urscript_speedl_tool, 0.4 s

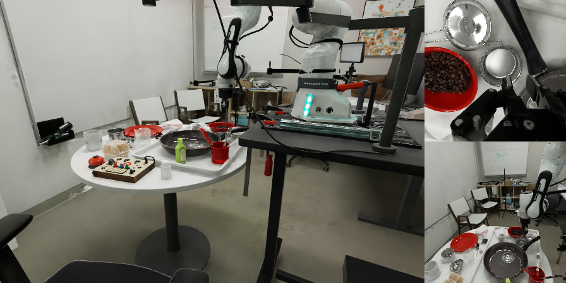R 69 292 1235, 0 100 0, -18 0 -98, 28. Camera 430, 0 33 95, 100 0 0

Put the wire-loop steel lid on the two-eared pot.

speedl(in_tool([0.012, -0.011, 0.002, 0.00, 0.01, -0.03]), a=5)
rq_move(173)
